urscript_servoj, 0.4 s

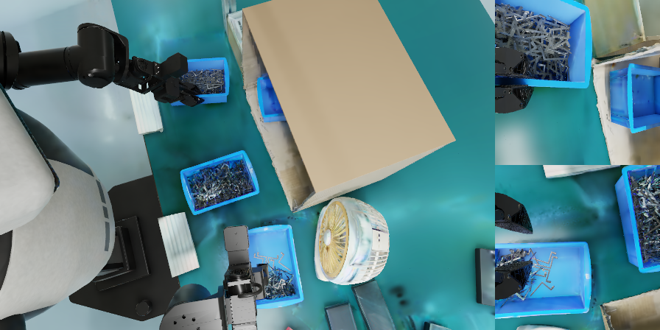R joints -13 -49 46 -137 45 73 83, 313 -198 108, 12 15 -98, 98 -19 9, 39. L joints 35 28 12 -131 26 55 0, 324 329 39, 61 -7 -79, -20 -98 -6, 4. Camera 321 -160 952, 8 25 -96, 95 -31 0
servoj([-0.2227, -0.8596, 0.8060, -2.3889, 0.7849, 1.2734, 1.4431]) # right
rq_move(148) # right
servoj([0.6103, 0.4930, 0.2153, -2.2916, 0.4541, 0.9595, -0.0041]) # left
rq_move(243) # left

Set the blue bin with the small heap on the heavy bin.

rq_move(149) # right
servoj([0.6533, 0.5084, 0.3148, -2.4528, 0.5166, 1.0767, -0.0201]) # left
rq_move(255) # left
